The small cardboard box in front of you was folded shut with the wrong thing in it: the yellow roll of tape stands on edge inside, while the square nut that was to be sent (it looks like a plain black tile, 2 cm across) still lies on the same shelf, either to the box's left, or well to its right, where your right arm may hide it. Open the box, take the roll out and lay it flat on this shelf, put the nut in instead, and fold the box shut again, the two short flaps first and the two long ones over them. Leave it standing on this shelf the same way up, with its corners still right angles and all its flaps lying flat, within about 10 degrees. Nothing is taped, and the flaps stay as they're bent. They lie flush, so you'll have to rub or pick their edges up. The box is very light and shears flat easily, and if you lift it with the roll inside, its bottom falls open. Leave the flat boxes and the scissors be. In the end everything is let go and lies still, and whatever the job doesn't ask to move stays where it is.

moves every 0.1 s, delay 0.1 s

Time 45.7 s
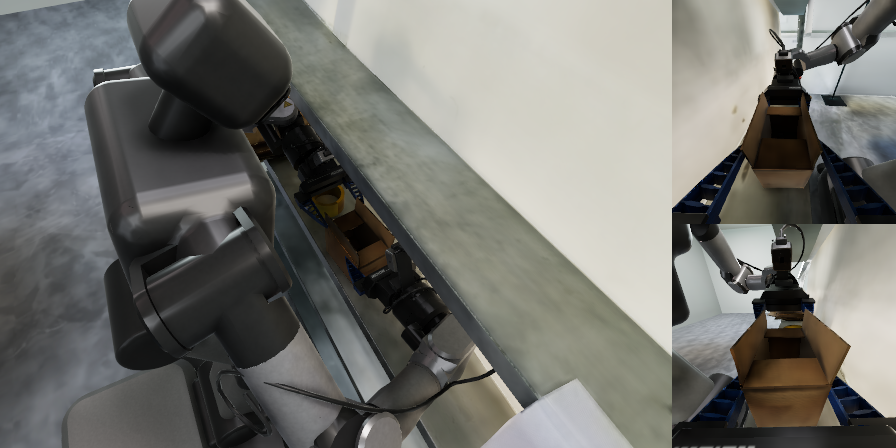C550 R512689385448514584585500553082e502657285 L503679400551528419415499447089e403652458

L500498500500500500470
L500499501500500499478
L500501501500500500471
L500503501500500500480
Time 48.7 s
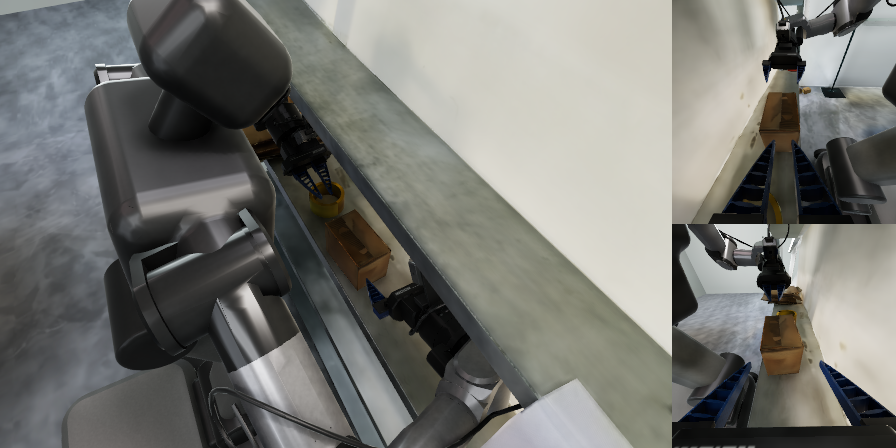C550 R524682366457534584589500546099e506640267 L492676414550535420415500447022e393642462

L500499500500500501540
L500499500500500501540
L500499500500500500540
L500500500500500500540
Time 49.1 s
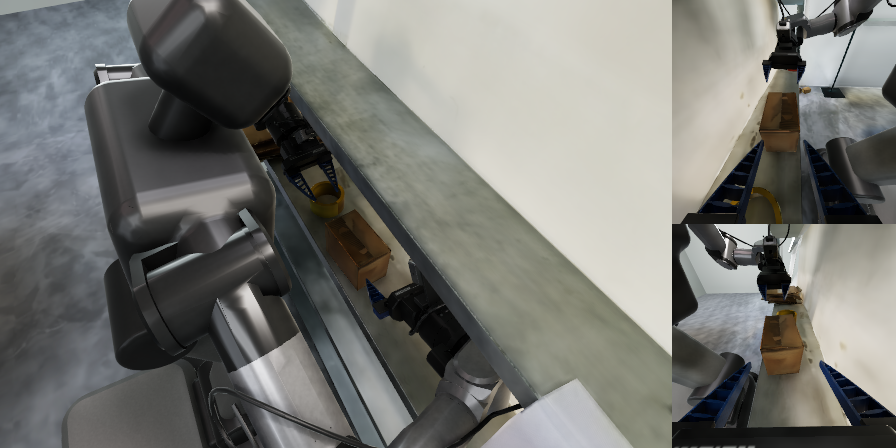C550 R524682366457534583589500546099e506640267 L492676414550535420415500447061e393642462

L500500500500500500534
L500500500500500500518
L500500500500500500505
hold
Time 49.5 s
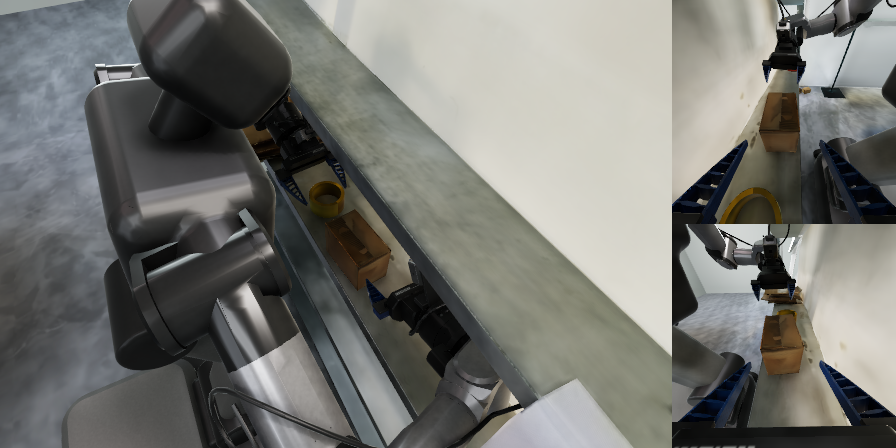C550 R524682366457534583589500546099e506640267 L492676414550535420415500447100e393642462

hold
hold
hold
hold
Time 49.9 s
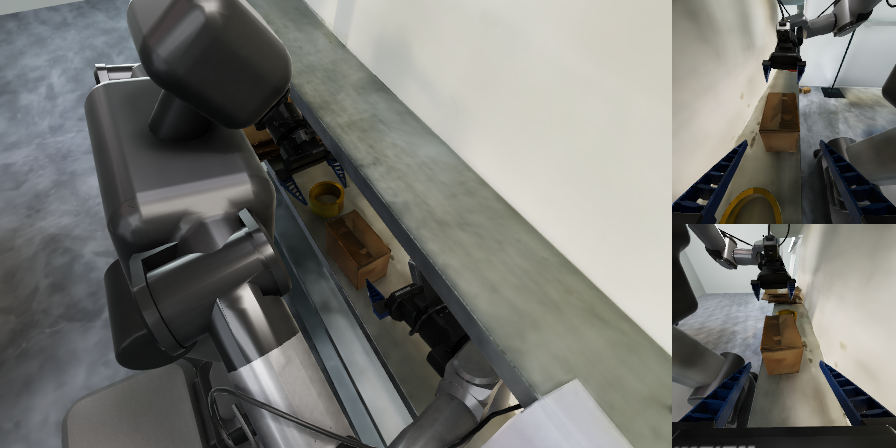C550 R524682366457534583589500546099e506640267 L492676414550535420415500447100e393642462

hold
hold
hold
hold
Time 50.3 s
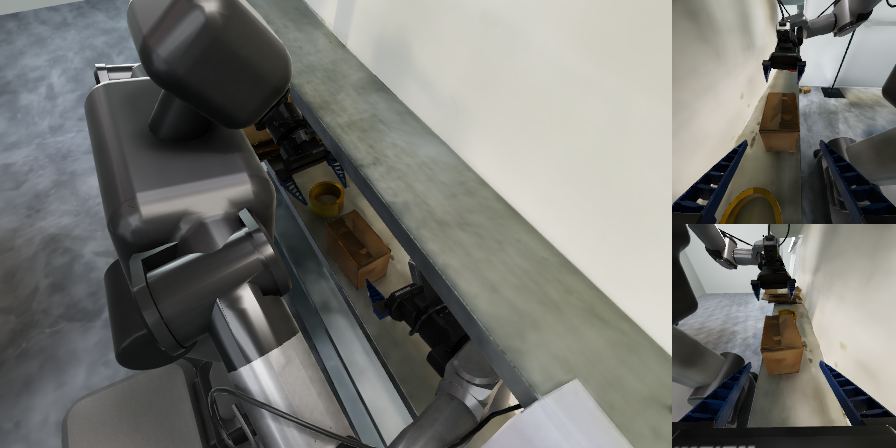C550 R524682366457534583589500546099e506640267 L492676414550535420415500447100e393642462

hold
hold
hold
hold
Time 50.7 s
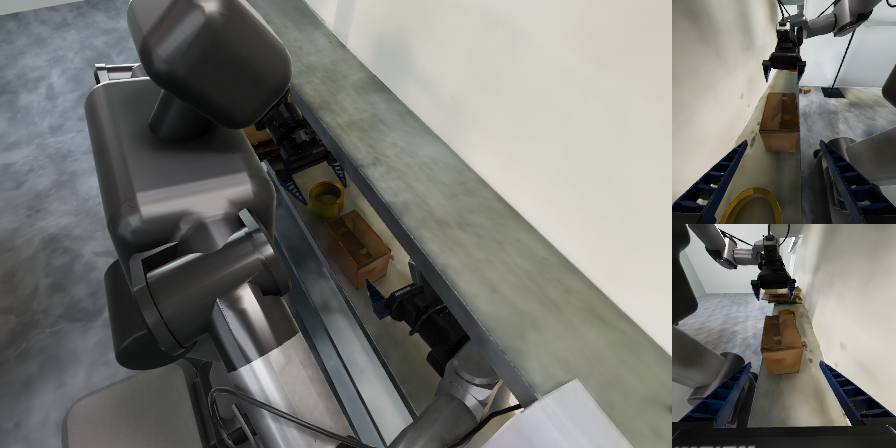C550 R524682366457534583589500546099e506640267 L492676414550535420415500447100e393642462

done
